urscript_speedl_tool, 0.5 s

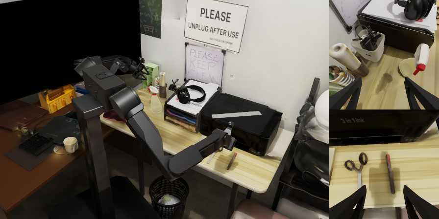R 342 1097 1266, 40 77 51, 80 -2 -60, 59. L -127 1027 1917, 82 55 -14, -21 7 -98, 67. Camera 1255, 0 56 83, 100 0 0

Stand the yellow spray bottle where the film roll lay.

speedl(in_tool([0.000, 0.000, 0.000, 0.00, 0.00, 0.00]), a=5) # right
rq_move(103) # right
speedl(in_tool([0.033, 0.129, 0.038, -0.59, -0.53, 0.33]), a=5) # left
rq_move(82) # left
